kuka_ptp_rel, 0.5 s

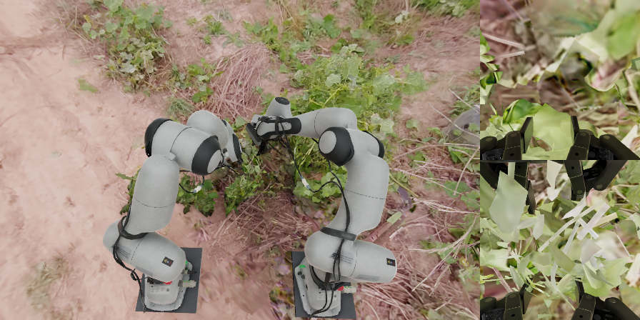R joints -11 56 31 -95 -14 139 -100, 605 -52 76, -15 27 -95, 87 50 1, 55. L joints -25 39 -3 -119 -43 169 -104, 550 37 78, 13 -24 -96, 87 49 0, 49. Camera -151 31 1277, 50 0 -87, 3 -100 2

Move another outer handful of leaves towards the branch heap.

R: PTP_REL {A1 -0.14, A2 -0.21, A3 0.11, A4 -0.15, A5 0.02, A6 -0.10, A7 -0.02}
R: GRIP(54.2)
L: PTP_REL {A1 -0.24, A2 -0.22, A3 0.24, A4 -0.14, A5 -0.21, A6 -0.14, A7 0.13}
L: GRIP(49.4)
